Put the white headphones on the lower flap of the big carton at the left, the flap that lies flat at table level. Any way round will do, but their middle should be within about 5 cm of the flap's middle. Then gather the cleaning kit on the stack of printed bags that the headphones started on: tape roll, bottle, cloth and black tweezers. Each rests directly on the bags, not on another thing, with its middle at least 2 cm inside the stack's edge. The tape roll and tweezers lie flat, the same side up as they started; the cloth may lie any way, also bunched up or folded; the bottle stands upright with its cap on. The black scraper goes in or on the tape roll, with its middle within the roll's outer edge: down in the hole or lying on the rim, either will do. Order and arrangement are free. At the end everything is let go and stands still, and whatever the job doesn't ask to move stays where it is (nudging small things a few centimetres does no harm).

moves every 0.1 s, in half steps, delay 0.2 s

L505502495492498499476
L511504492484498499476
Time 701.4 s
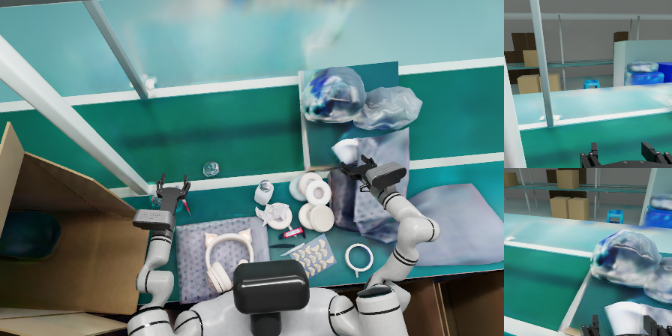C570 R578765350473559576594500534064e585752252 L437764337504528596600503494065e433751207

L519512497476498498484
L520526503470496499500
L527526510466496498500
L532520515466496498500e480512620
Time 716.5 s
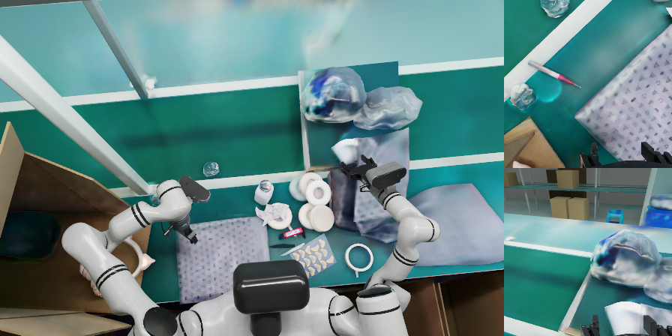C570 R578765350473559576594500534064e585752252 L447785297492599490581501442064e409706278

L544498526e533514520
L545498524505502497500
L553498533507500497500
L568496540507500495500
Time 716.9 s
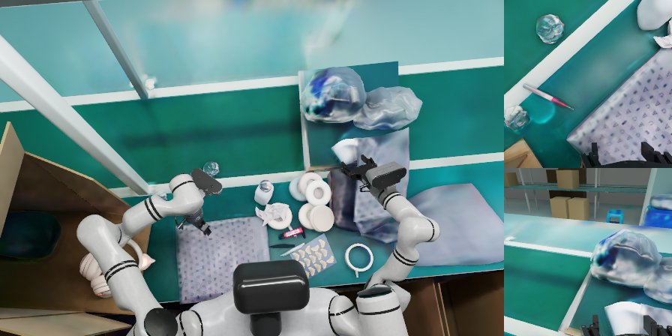C570 R578765350473559576594500534064e585752252 L455785303494600494581501442064e415707282

L546498526
L545498524505502497500
L553498533507500495500
L568498540507502493500
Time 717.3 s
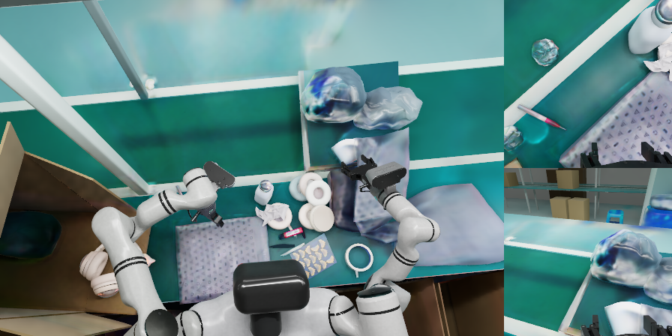C570 R578765350473559576594500534064e585752252 L467784310498600499582501442064e423707287

L546498526
L547498524505502497500
L556498532507500495500
L569496538507500493500
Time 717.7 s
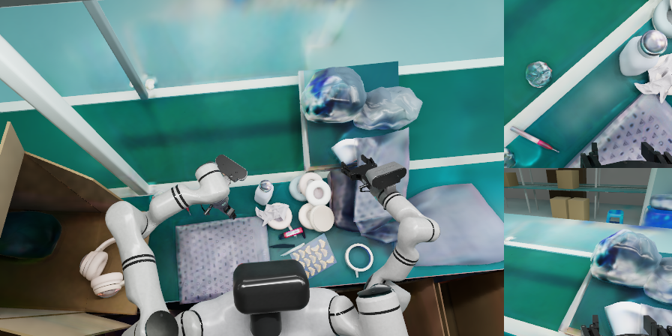C570 R578765350473559576594500534064e585752252 L475783316500600502582501442064e430707289

L545498524
L546498526505502497500
L555498533505500497500
L569496538507500495500
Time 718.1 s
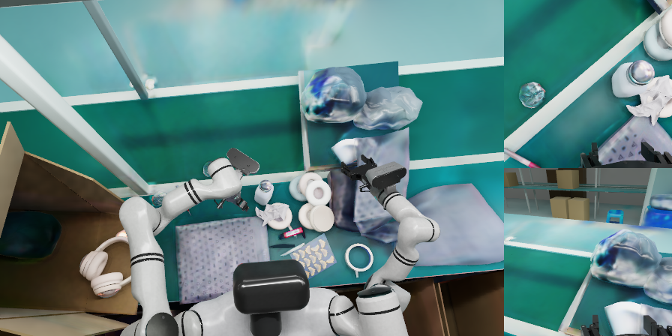C570 R578765350473559576594500534064e585752252 L487783323504600506582500443064e439706292

L547496522505502497500
L541498519505502497500
L540498525505500497500
L545498524505502495500
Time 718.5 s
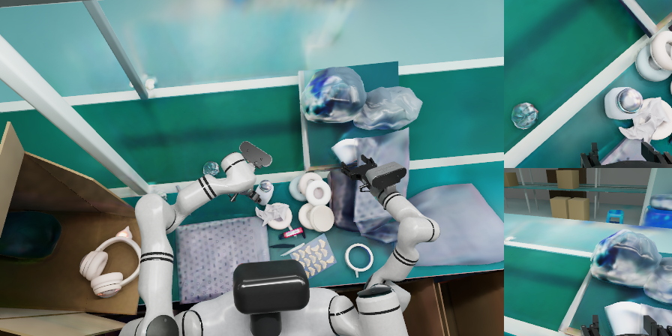C570 R578765350473559576594500534064e585752252 L496782329506599510582500443064e447705293

L538498518
L528500513502500498500
L519498505
L515500505
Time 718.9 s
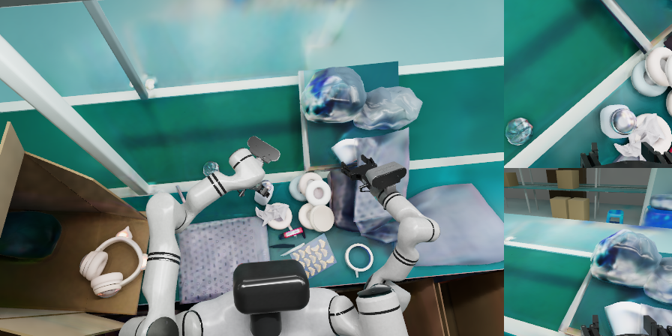C570 R578765350473559576594500534064e585752252 L502782333509599512582500443064e452704293

L515500509502500498500
L519500507
L515500507
L515500507
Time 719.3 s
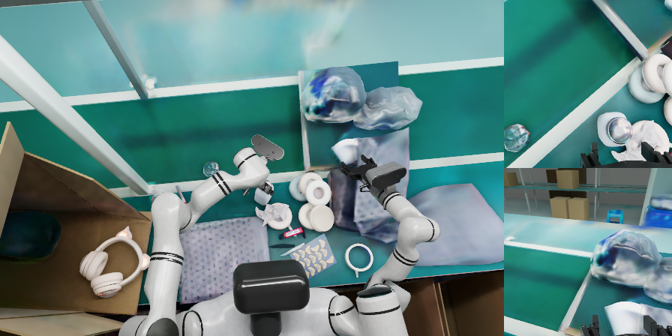C570 R578765350473559576594500534064e585752252 L505782335509599513582500443064e455703293

L517500505502500498500
L514500502
L506500499
hold
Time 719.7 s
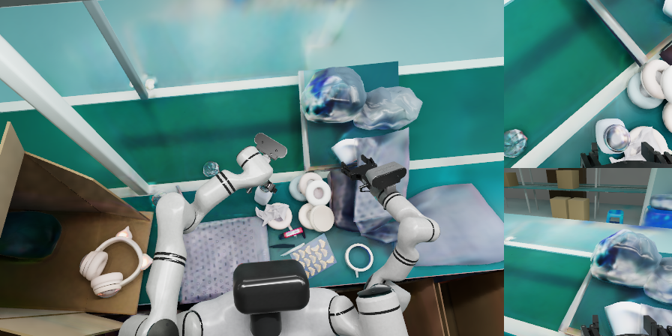C570 R578765350473559576594500534064e585752252 L507782336510598514583500444064e457703292

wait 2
L504518503
L507530505
L505534505
L506522503
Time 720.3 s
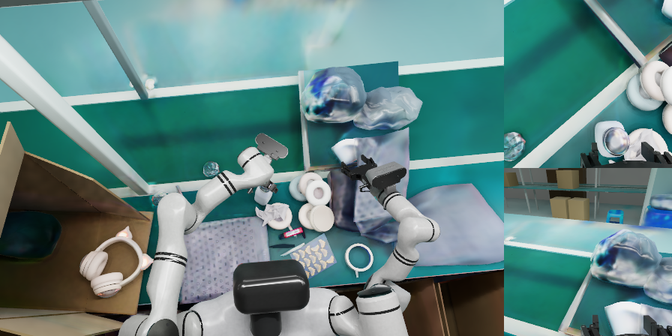C570 R578765350473559576594500534064e585752252 L508784337510598515582500443064e458704292

L504518501
L504516503
L502518502
L500516502
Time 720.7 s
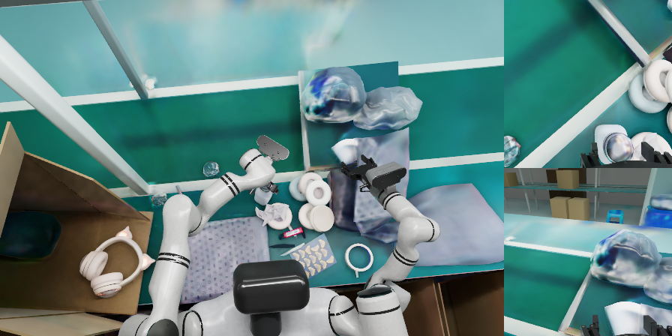C570 R578765350473559576594500534064e585752252 L508789337510598514582500443064e460706291

L502516500
L500516502
L500512500
L500506500
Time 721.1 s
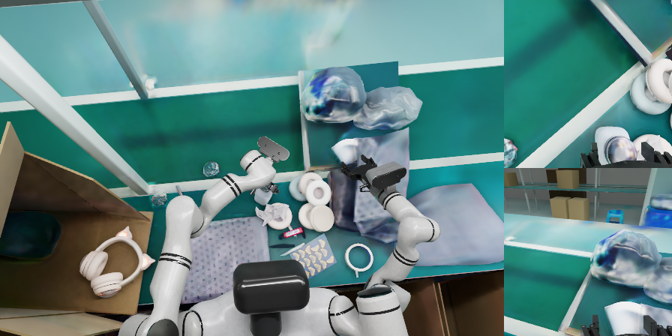C570 R578765350473559576594500534064e585752252 L509791338510598515582500443064e461707291

hold
hold
hold
hold
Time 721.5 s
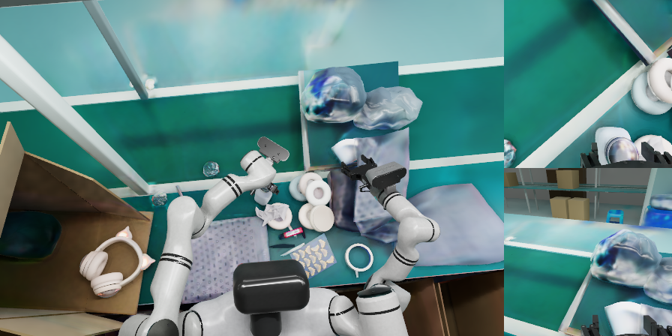C570 R578765350473559576594500534064e585752252 L509792338510598514582500443064e461708291

L500500500500502500460
L500500500500500500460
L500500500500500500460
L500500500500500500461
L500500500500500500461
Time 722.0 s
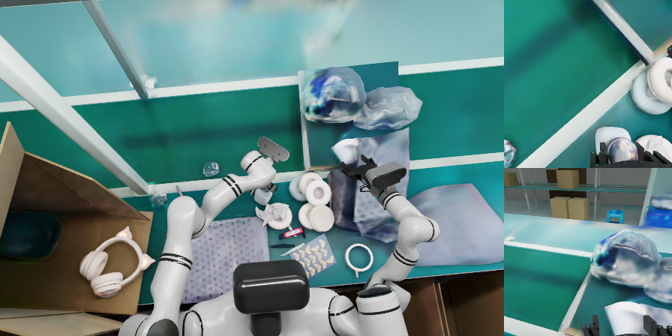C570 R578765350473559576594500534064e585752252 L509792338510598514582500443040e462708291

L500500500500500500461
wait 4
L496478501
L492454501
L476426496
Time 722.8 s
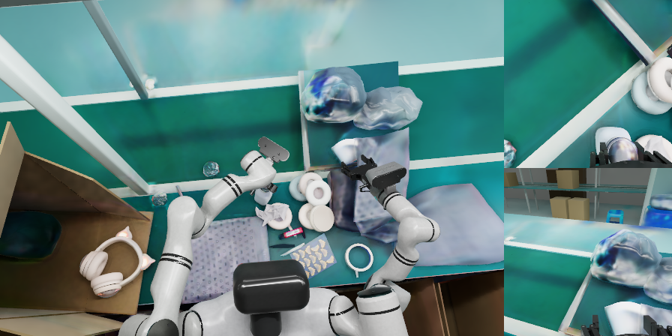C570 R578765350473559576594500534064e585752252 L508791337510599514582500443040e460706291

L459416489
L439448478
L432482469
L430502460
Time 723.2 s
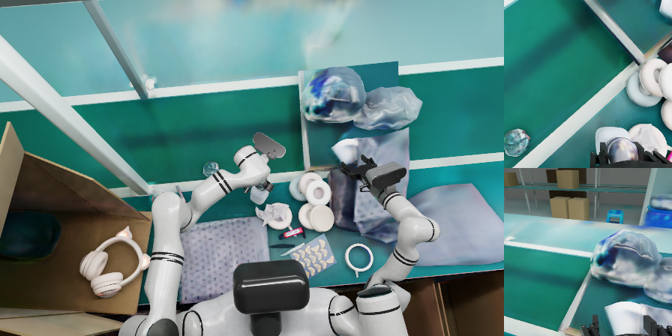C570 R578765350473559576594500534064e585752252 L502777334511598515582500442040e451703293

L453502478
L453502478
L447500467
L432504460
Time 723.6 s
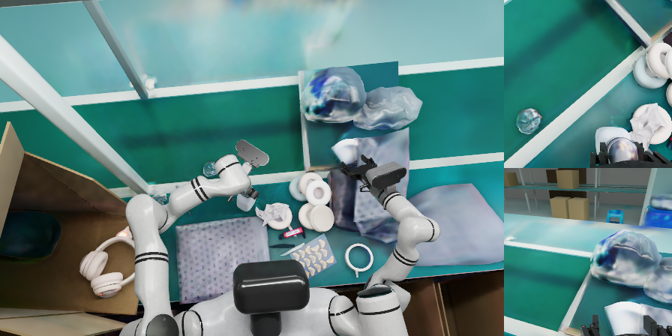C570 R578765350473559576594500534064e585752252 L493778328511598515582500442040e437705292

L453502476
L455502476
L449500467
L434502461
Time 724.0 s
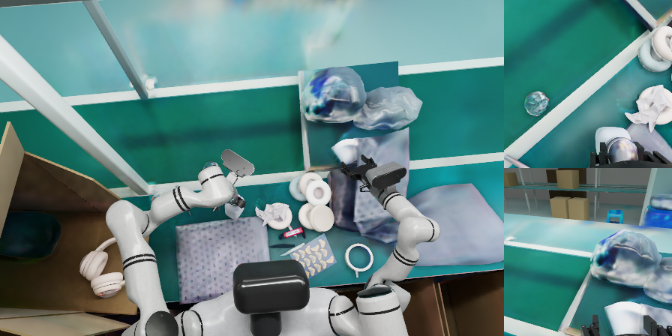C570 R578765350473559576594500534064e585752252 L483778321510598515582500442040e426706288

L453500476
L453502476e460514473
L447502467e451514466
L432506458
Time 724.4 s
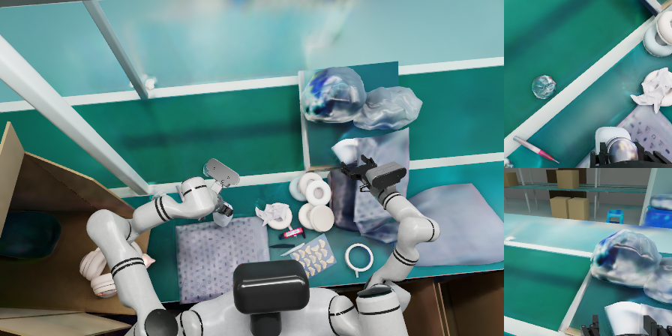C570 R578765350473559576594500534064e585752252 L473779315511598515582500442040e416708283

L456502474
L456502474
L449500467
L434504459
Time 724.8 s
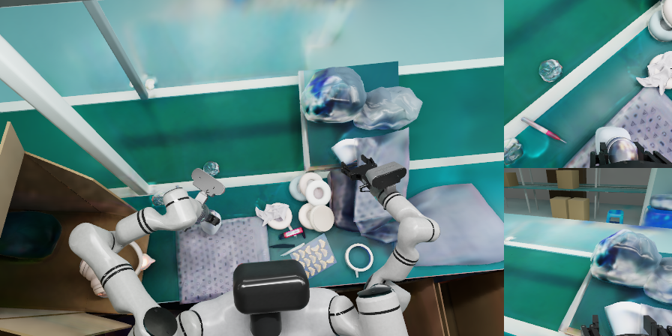C570 R578765350473559576594500534064e585752252 L463779308511598515582500442040e407709276

L456502472
L463508478
L467514480
L461516477
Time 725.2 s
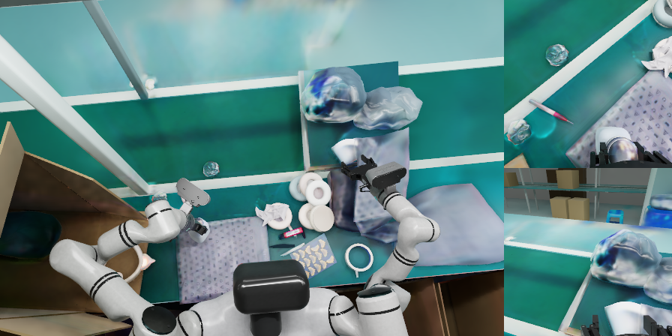C570 R578765350473559576594500534064e585752252 L453781301510598514582500442040e398709266

L470512483
L478508488
L487512496
L494514501
